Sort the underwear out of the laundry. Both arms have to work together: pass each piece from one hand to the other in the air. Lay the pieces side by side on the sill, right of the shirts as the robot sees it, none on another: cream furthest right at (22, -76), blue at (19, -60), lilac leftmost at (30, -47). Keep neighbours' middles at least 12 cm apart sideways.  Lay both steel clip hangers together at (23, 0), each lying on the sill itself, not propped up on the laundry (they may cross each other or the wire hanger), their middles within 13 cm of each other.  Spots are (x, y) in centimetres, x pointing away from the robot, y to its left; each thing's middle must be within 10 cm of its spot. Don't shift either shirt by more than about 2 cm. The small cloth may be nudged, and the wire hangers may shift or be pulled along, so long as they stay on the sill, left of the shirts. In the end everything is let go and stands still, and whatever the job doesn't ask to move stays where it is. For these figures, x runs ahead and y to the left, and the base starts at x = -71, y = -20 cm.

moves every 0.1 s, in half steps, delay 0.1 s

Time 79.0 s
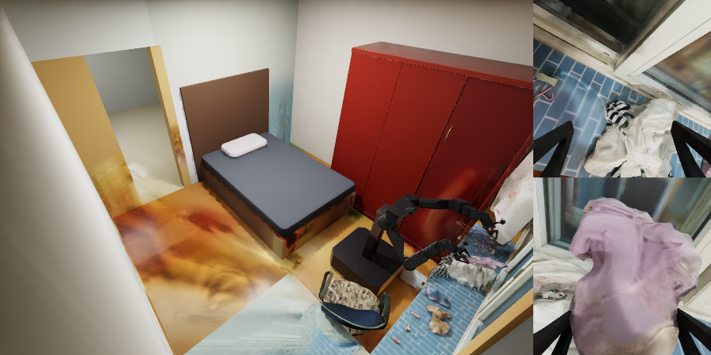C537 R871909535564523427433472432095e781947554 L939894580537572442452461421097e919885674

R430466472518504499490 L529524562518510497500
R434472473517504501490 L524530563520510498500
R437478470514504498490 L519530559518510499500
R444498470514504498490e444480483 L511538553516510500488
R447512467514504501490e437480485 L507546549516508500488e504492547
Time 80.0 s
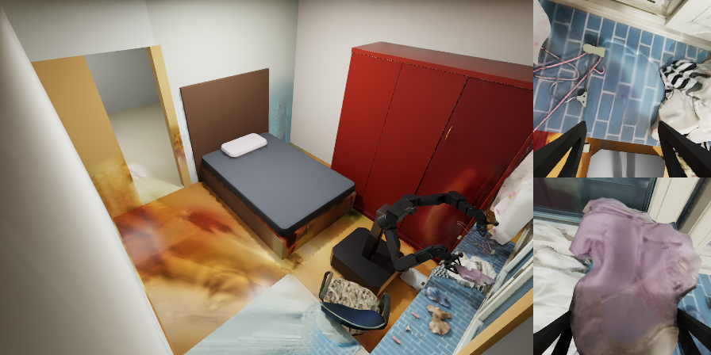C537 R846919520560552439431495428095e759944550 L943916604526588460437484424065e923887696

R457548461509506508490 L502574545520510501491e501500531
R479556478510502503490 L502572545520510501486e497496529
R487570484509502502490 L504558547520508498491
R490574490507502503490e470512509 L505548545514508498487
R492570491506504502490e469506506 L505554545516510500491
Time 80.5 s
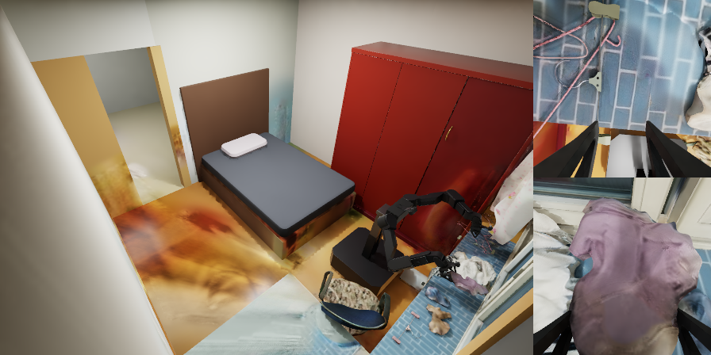C537 R841933514558558442430499429095e749946552 L943933613521594472430494429042e924888701

R492570491 L504554539516508500490
R500572497505500504490 L502550532514504501495e497496510
R499554502505500504490 L501530518509504502500e496486505
R500538500 L504508514
R500534500 L507492508
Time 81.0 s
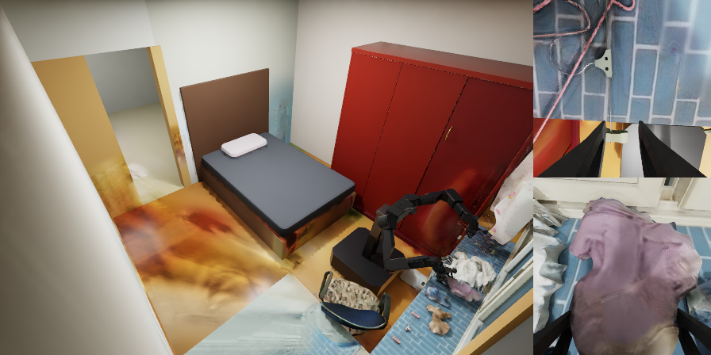C537 R840945512556559442428499430095e745950553 L943943619518596480426500433032e924889704

R500540500 L505496507
R500528500 L502496504
R500520500e496498499 L502496504e493480499
R502520501e494500501 L502496504e493476499
R497522500 L506492505
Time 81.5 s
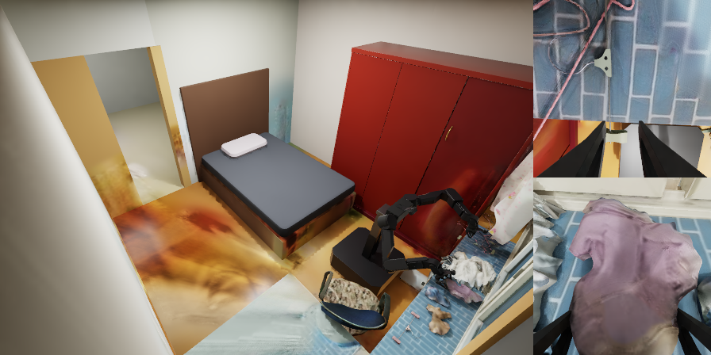C537 R840952513556560443429499429095e744952555 L943943620518596479426499432032e924888705

R497518497 L502494501
R497518497
R496518499
R497518500
R498512499 Le495486496
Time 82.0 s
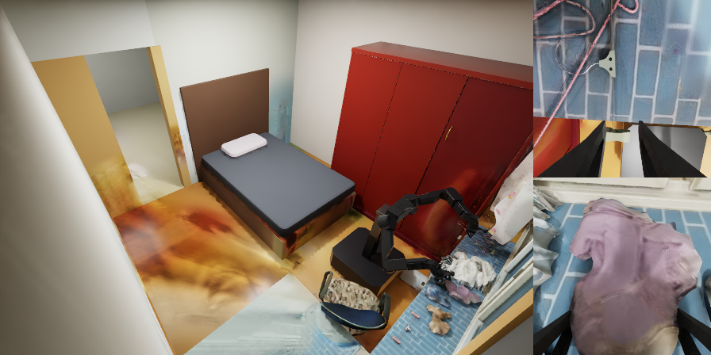C537 R840955513556560443429499430095e743953555 L944942620519596479426500432032e923886705

R498506499 Le497488495
R498504499
R498504499
R498504499
R498504499
R498504499
R498504499
R498504499
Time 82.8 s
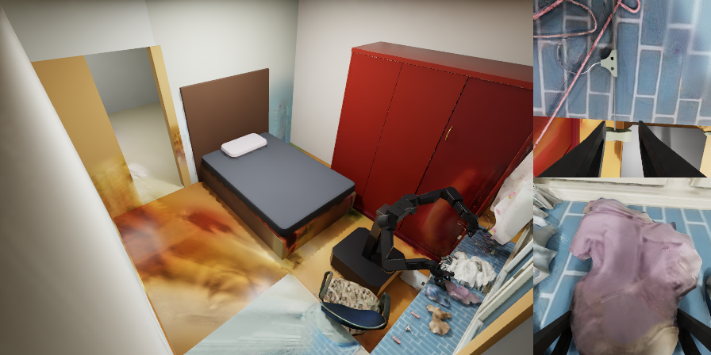C537 R840956513556560442429499430095e743953555 L944943621519596479427500432032e923885705

R498504499
hold
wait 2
R500502500502500501514 L504510498503500500500
R500502500502500501506 L511518496504500501500
R500500500500500500506 L521540493506498505500
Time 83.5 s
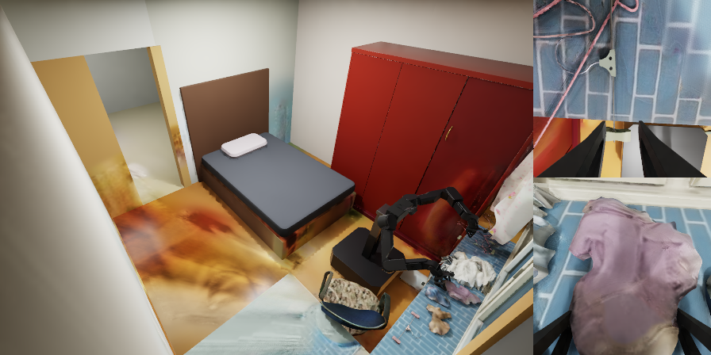C537 R840956512555560442429498430096e743953555 L943943620518596480425500434032e923885704

L532558495509496508500
L530574501509494508500
L524568502506494505500
R496490505 L515558504505498504500
R494484508 L512554504
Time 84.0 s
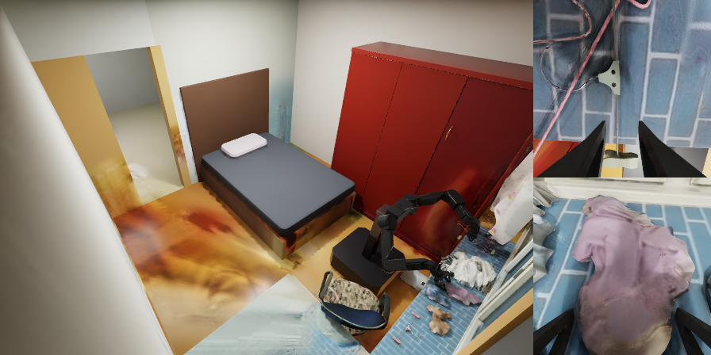C537 R839957512555561442429498430099e742953555 L949955618515597483426500433032e924888699

R486464517 L506542505
R483446525 L503530505
R484424526498498499500 L502518504
R488406521 L503514505
R496410515495498493500 L503514505
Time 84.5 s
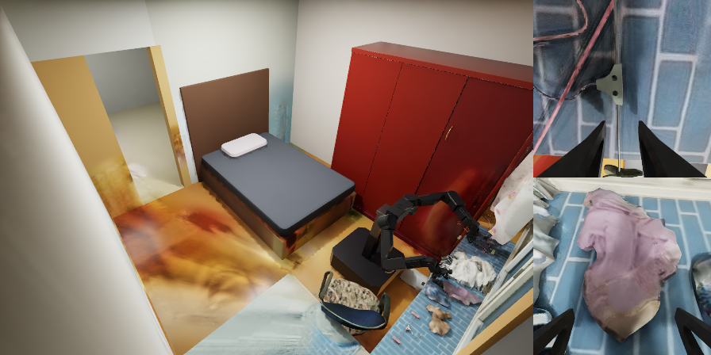C537 R835948517552564444428498430099e740948554 L949958618515597484426501433032e925891698

R485420509500500497500 L503514505
R478420502503502500500e485430480 L503516505
R484430497e481430482 L502512504
R468454482495500503500 L500506503
R461488481505498507500
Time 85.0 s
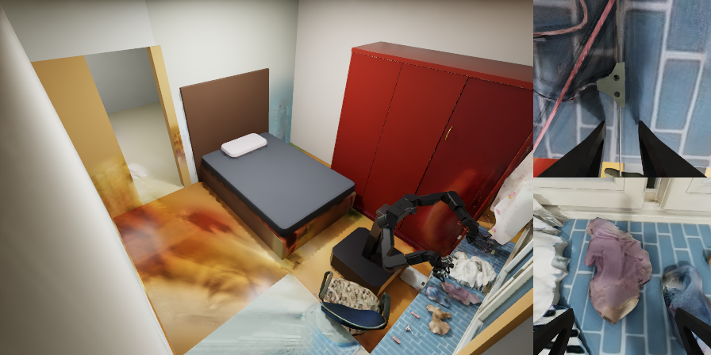C537 R829934517552566445428499431099e735936551 L949960619515598485426501433032e925891698

R445484463505504504500
R437482454506506502500e443456510
R436482451504506501500e443452510
R433480449501506506500
R441486455505504504500
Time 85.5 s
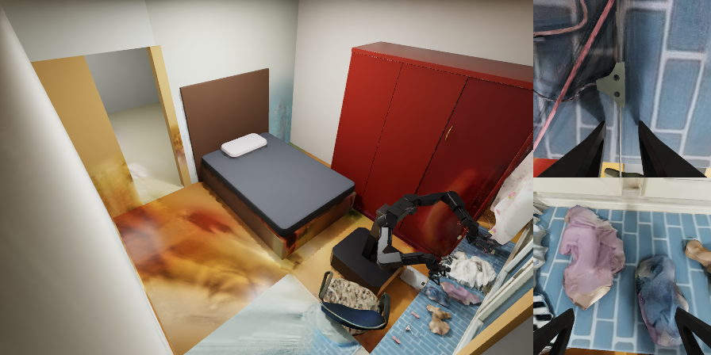C537 R815934508547571448427499432099e724929553 L949960619515598485426501433032e925891698

R443484456506504502500
R438480453504506501500
R436478451504508501500e463462514
R438482453504506501500e466460514
R434488452503506505500
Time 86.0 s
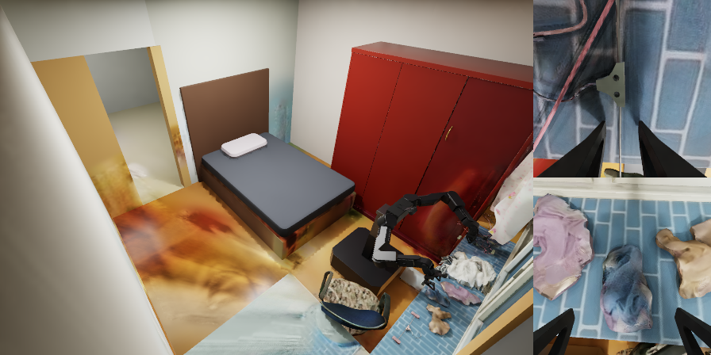C537 R800932499544576451426499432099e715923557 L949960619515598485426501433032e925891698

R438504453507506503490
R444506455506506502490
R439506454506506502488
R438506456506506502494
R435508453506506502489e485478509
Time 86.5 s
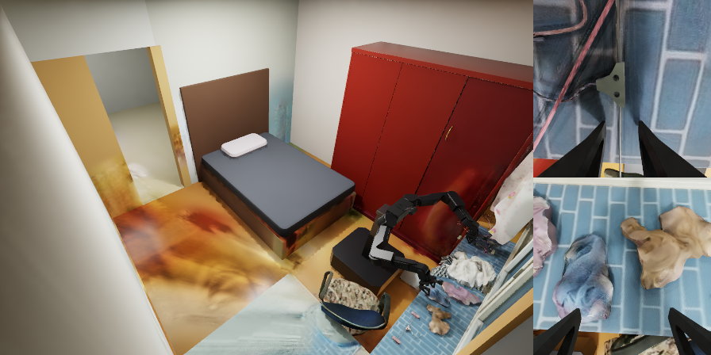C537 R786936489539580455425499434082e710919559 L949960619515598485426501433032e925891698

R437508454506506502493e488478506
R432504451505508504490
R438504456506506502494
R438506456506506502489
R438506456504506501493
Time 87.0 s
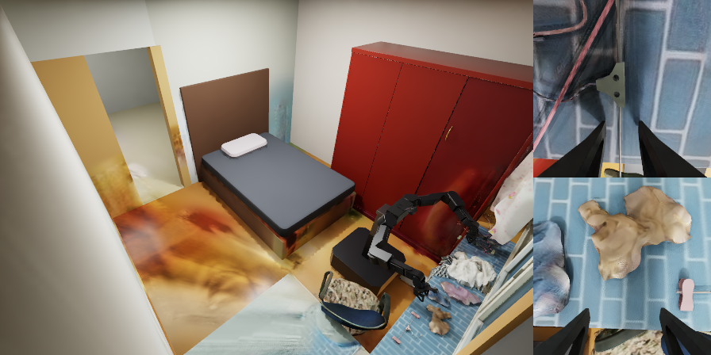C537 R771940479534584459424499435065e708916560 L949960619515598485426501433032e925891698

R439504454504508501490
R447504460504506501493
R467500468503506500500
R482502475503504500494
R495500481503498500494e519484489
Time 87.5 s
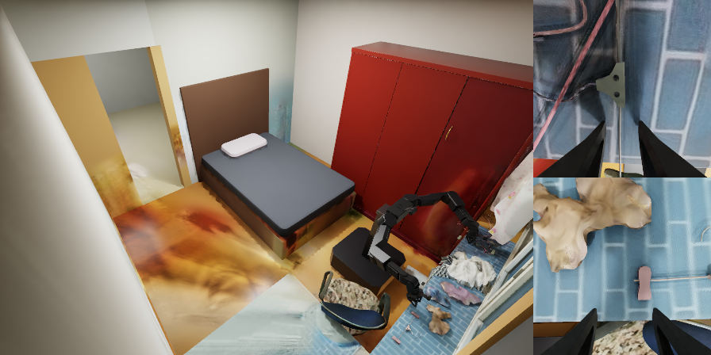C537 R757942471530587460421499438051e708915560 L949960619515598485426501433032e925891698

R498500480e520482488
R498498483501500498500
R501498486
R512496489
R514494488501498498500
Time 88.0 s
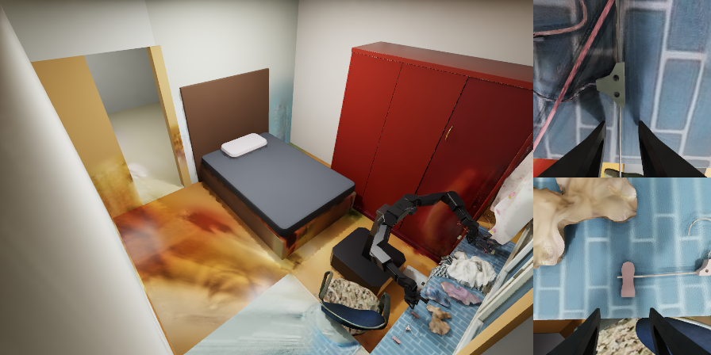C537 R752944469529588462421499439048e710913559 L949960619515598485426501433032e925891698

R512496489
R510496488
R509496489
R515492491e513486493
R522490495e512488494
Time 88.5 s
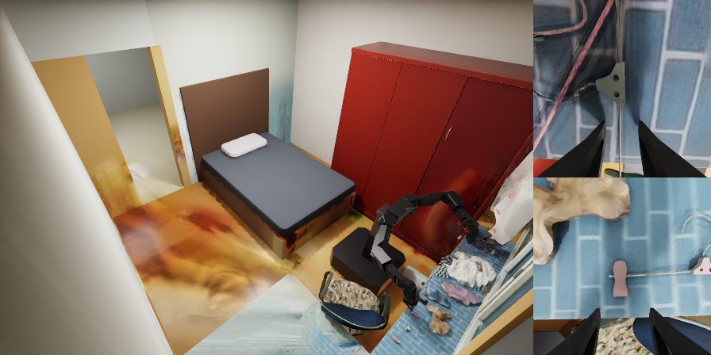C537 R750945467528589463421500439048e711912558 L949960619515598485426501433032e925891698

R520490498
R518490497
R518490497
R518492497
R511496499
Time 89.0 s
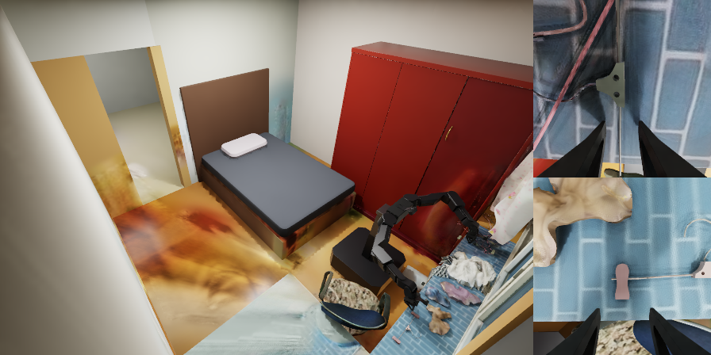C537 R752944467529588463422500438048e712911558 L949960619515598485426501433032e925891697

R506498499
hold
hold
hold
hold
L500500500500500500469
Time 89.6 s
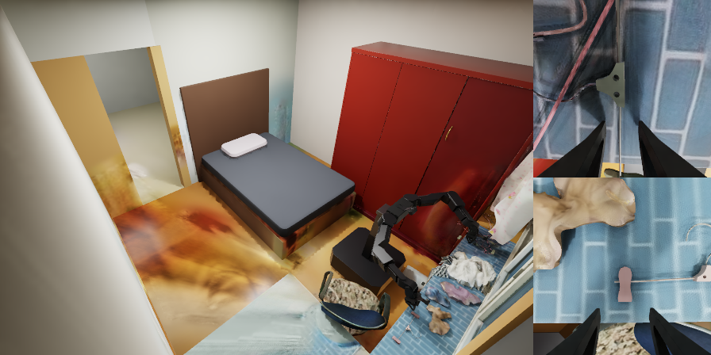C537 R753944467529588463422500438048e713911558 L949960619515598485426501433024e925891697

L500500500500498500469
L501500498500500500484
hold
hold
hold
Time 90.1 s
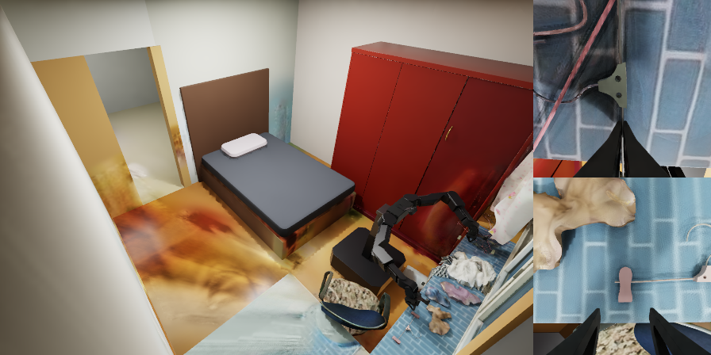C537 R753944467529588463422500438048e713911557 L949960619515598485426501433002e925891697

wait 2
R504512495498500499500 L501492498503498505499
R505522491495500496500 L501486498507498508499
R506546489495498496500 L505474484508500509499
R502570491497498497500 L508464473512502510499
R498576496 L518468453507502503499
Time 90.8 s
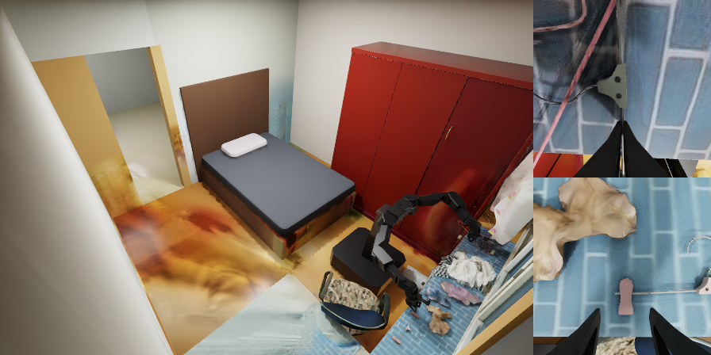C537 R755948463535584457422500437048e713912557 L949958618506600494426500433002e924890692

R497570500 L523476439
R496556502 L513486439498502499499
R495550503 L504492441
R493536505 L498500465e487488459
R493526505 L485498470499502502499e488486470
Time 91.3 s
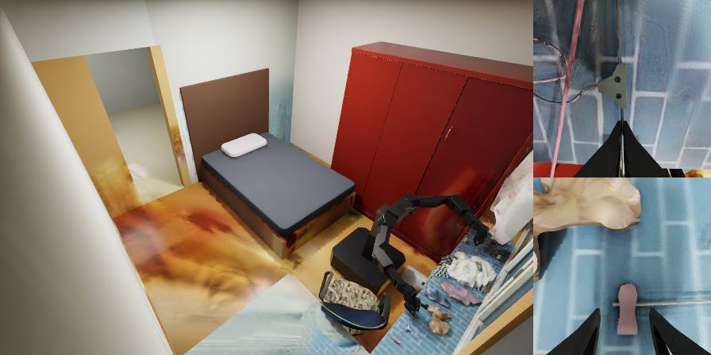C537 R756956463535584458422501437048e714915557 L950956604504600493425499434002e922889679

R493522505 L486492479501504496499
R493520505 L483484471497504497499
R493520505 L481486472
R493520505 L485490477495504496499
R495516503 L487494482494504495499
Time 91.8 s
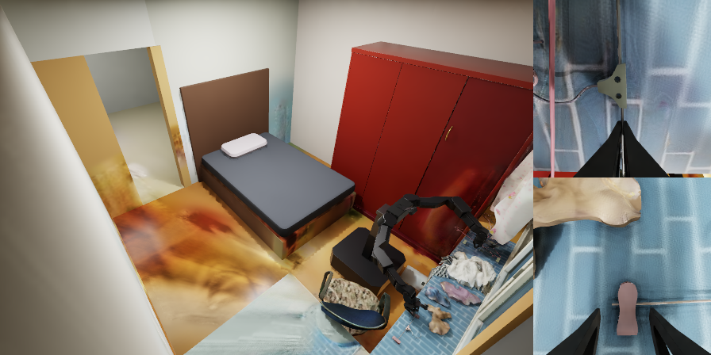C537 R756958463534584459422500437048e714915557 L948957600506600493424501436002e920888675

R497508500 L484498485495504496499
R497504500 L481500485495504496499
L483498486
L485502490496506499499
L489508491494504498499
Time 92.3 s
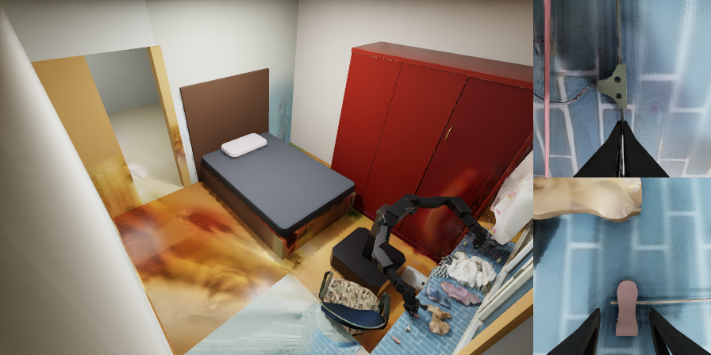C537 R755958463534585459422500437048e714916557 L947958598510599490423501436002e920888674

L489506494
L490504497
L493504499
L493504499
L493504499
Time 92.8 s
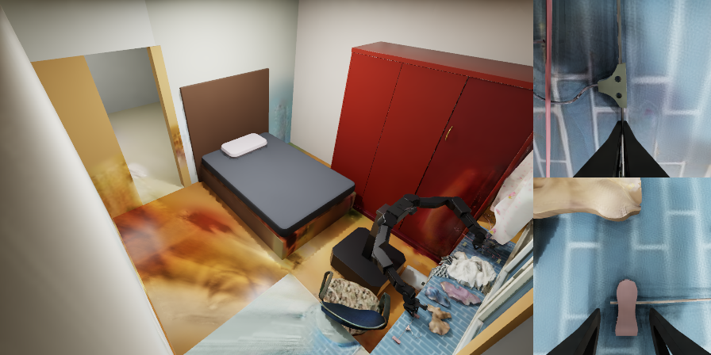C537 R755958463533585459422500437048e714916557 L946958597510599488423500437002e921888674

L494504501
hold
hold
hold
hold
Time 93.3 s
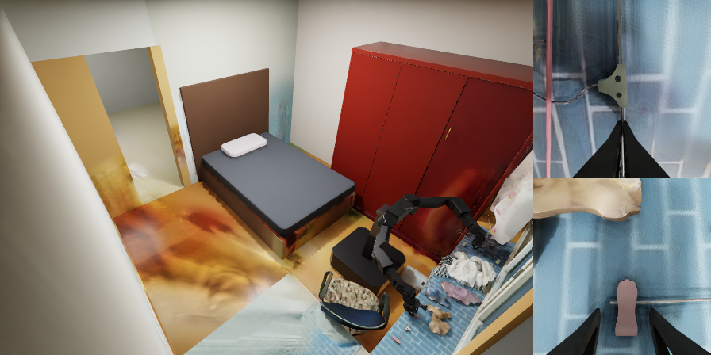C537 R755958463533585459422500437048e714916557 L945958597510599488422500437002e921888674

R500502500500498500460 L502500501500500500524
R500502500500498500460 L502500501500500500524
R498500499498500499468 L502500501500500500517
R503500500498500499482
R502500501500500500482
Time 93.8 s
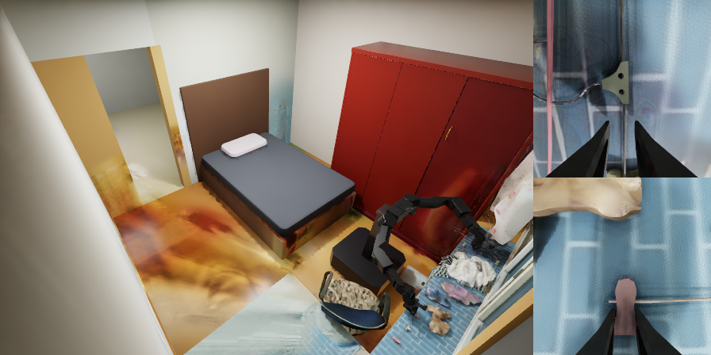C537 R755959463534585459423500437019e714915557 L945959597510599488422500437024e921888675

R502500501500500500482
hold
R502494501 L501496498
R502490504 L501492498
R503446512500496500490 L502462501
R505402522498494499490 L502434501
R519372533492492494490 L502414522491500492500
R528370548492488494490 L498420547488500490500
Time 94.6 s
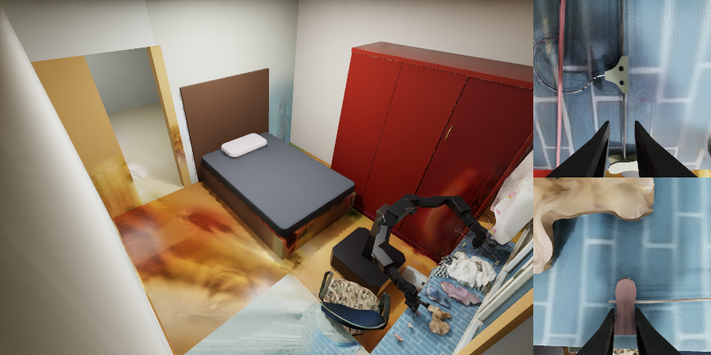C537 R758946470533587463425501433019e712913558 L945948600512598487422500437024e921885681

R537404556493486497490 L488452572491500492500
R544426551491488495490 L484472569491502493500
R543442552494486498490 L476482565492506494500
R539442551495488496490 L480480566492504494500
R536438551494490495490 L482478567491504493500
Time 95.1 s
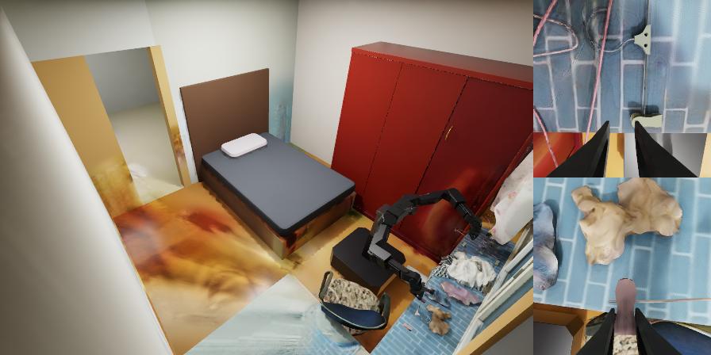C537 R768936481537587466432501427019e707911561 L943941616517596479423500437024e921882700

R533436552494488495490 L485480567492502491500
R533438552494488495490 L482482570492502494500
R535438549494490495490 L482482567492504494500
R534440550494490498490e490476510 L486480568491502493500
R536438551492488497490e491474508 L485482570491500493500
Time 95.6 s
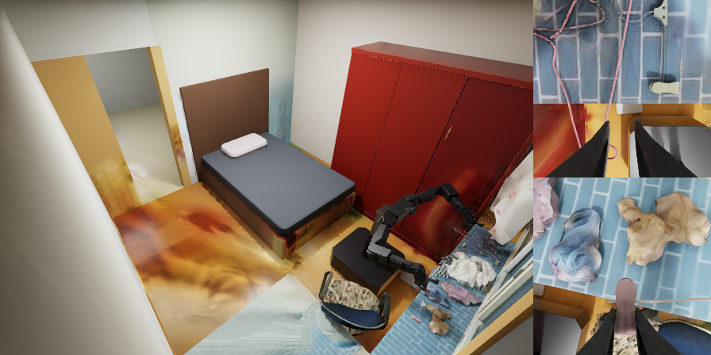C537 R779924495542586469440501420019e705909562 L941936635525592470422500437024e918885724

R533446555494488498490 L482482570491502493500
R533456552497490498490 L482484567492502494500
R540460550497486498490 L484484564492502494500
R552464554495482496490 L484484562492502494500
R558470552495482496490e512478494 L485486560492500494500
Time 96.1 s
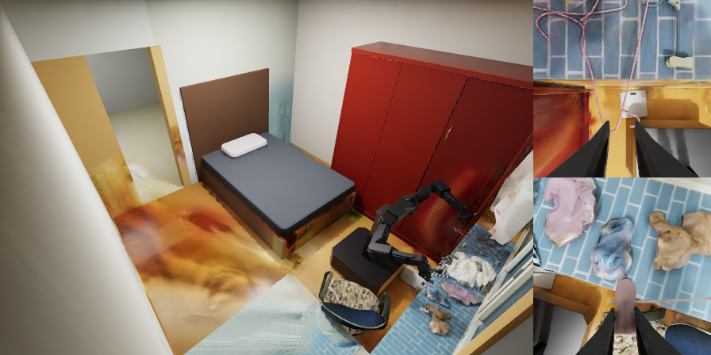C537 R786919505544586473446501416019e706906562 L939932650530589464422501437024e914891741

R566474555497478498490e517476491 L488490541492502497500
R560480550496480499490 L490492523
R564486551497480498490 L494490513497500498500
R564484554497480498490 L498490506
R564482554497478498490 L496494502
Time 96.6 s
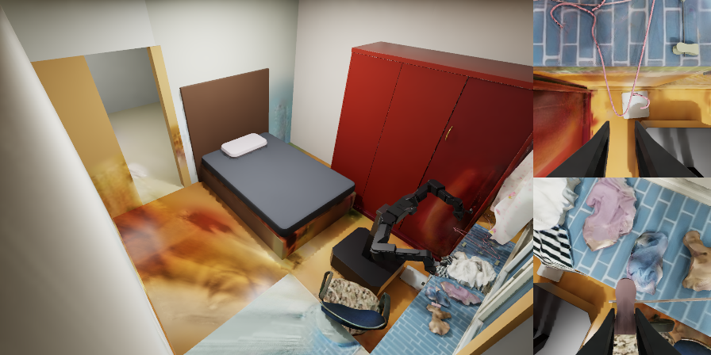C537 R801917517548585480460501408019e711903559 L937931657531587462422500437024e910897751

R564482554497478498490e528472487 L498494499
R563482553497480498490e530466488 L500492500
R558482549496480499490 L500492500
R561484551497480498490 L500492500
R563482553497480498490 L500496500
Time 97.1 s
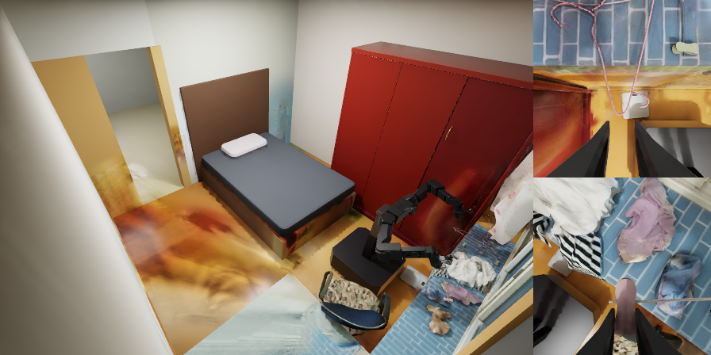C537 R816917529551585488476501403019e719899556 L937930657531587462422500437024e909898751

R562482554497478498490
R561482551497480498490e539466490
R560482553497480498490e540460491
R557482551496480499490
R560484553498480499490
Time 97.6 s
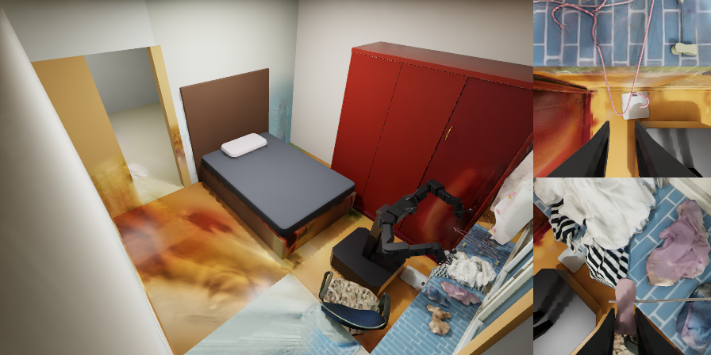C537 R832916542552585498494501400019e731895552 L937930657532587461422500437024e909898751

R560482553497480498490
R560482553497480498490
R557484551497480498490e551464497
R560482550498480496490e551460500
R555480544497482500490
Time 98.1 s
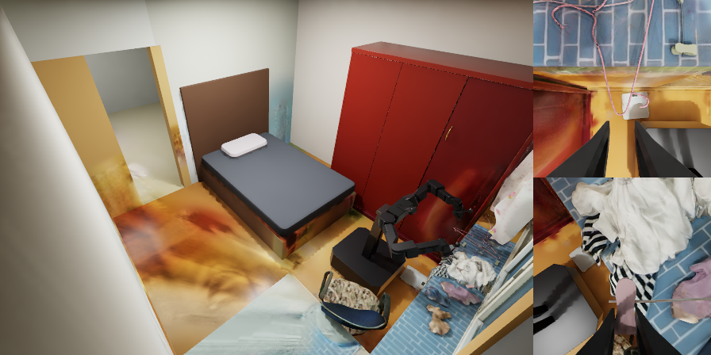C537 R845917554552585506510500401019e743892549 L937930657532587461422500437024e909898751

R558482543498484499490
R560480543498484496490
R559482545498482496490
R559482542500484497490e561472507
R560484543501484498490e562470509
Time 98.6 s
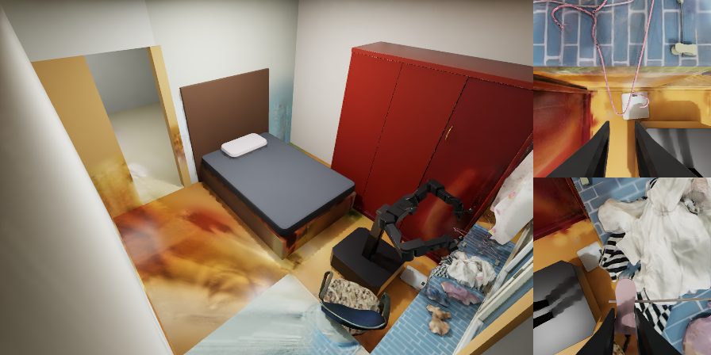C537 R859916567551584515527501404019e757888549 L937930657532587461422500437024e909898751

R558484539497484500490
R560480540497484498490
R560480540498486496490
R560482540500486497490
R560482540500484497490
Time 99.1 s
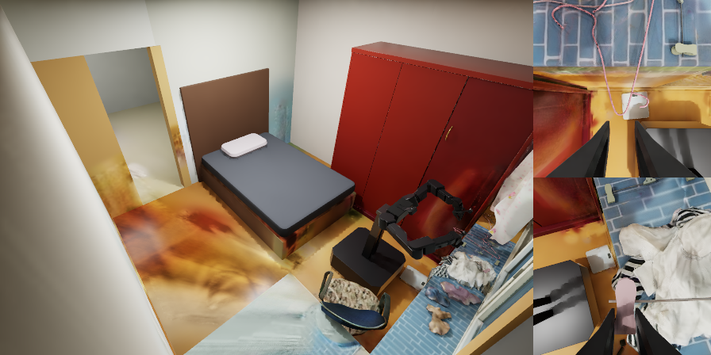C537 R873915578548585522542500409019e774885552 L937930657532587461422500437024e909898751

R562486541500484497490
R563490540501486498490e568482526
R560494537501488498490e566482527
R562502529497492500490
R564502528498494499490
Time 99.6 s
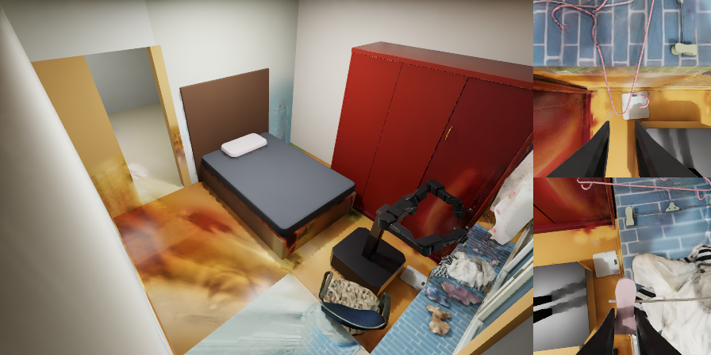C537 R887916589544585530555501416019e790884557 L937930657532587461422500437024e909898751

R564508526498496499490
R562516524
R562524521500498500490
R564526523
R565524524501500498490
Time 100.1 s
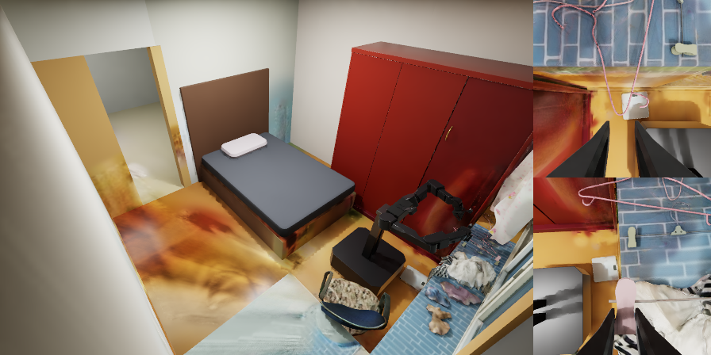C537 R902921597543585531559500419019e805885564 L937930657532587461422500437024e909898751

R559528519501498498490
R553534514
R542546502
R531554497500502500490
R520564491
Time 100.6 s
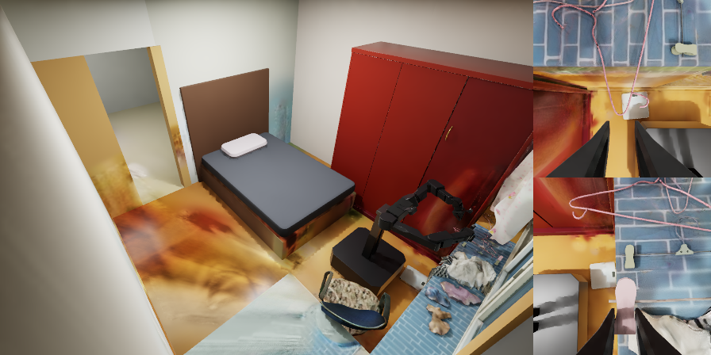C537 R913931602543584532561499421019e816891570 L937930657532587461422500437024e909898751

R516568490
R512568492
R511562493e513546500
R508538496e510534500
R506528502
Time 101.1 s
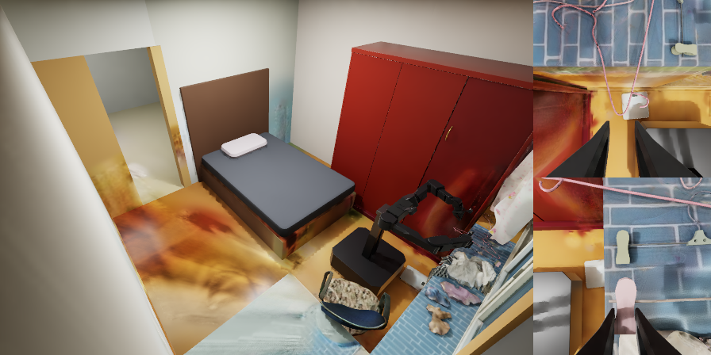C537 R915949600542585532560500420019e820900570 L937930657532587461422500437024e909898751

R508520499
R508524499
R506520499
R504516501
R504514498
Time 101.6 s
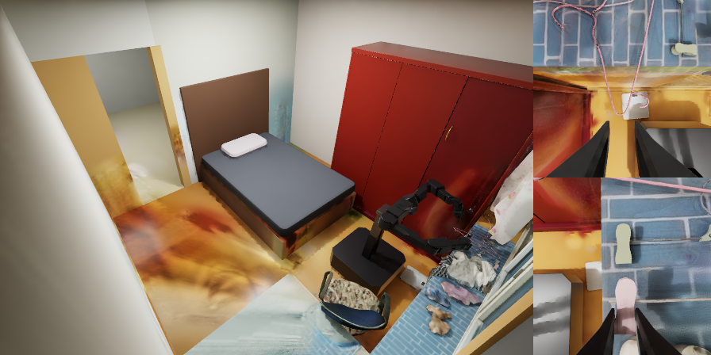C537 R916953600543584532560500420019e820904570 L937930657532587461422500437024e909898751

R503516500
R503516500
R503512500
R503512500
R504512498
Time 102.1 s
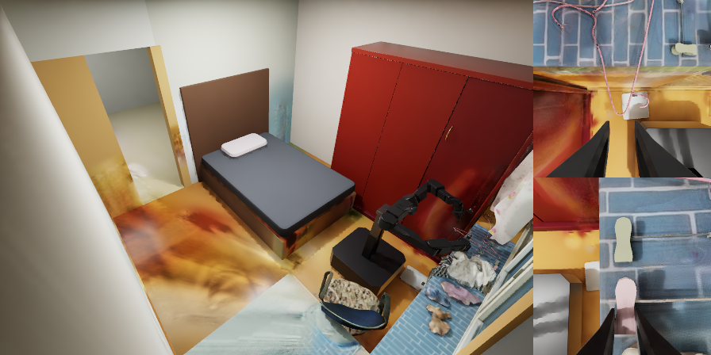C537 R916956600543584532560500420019e820906570 L937930657532587461422500437024e909898751

R504508498
R504502498
R504498498
R503498500
hold
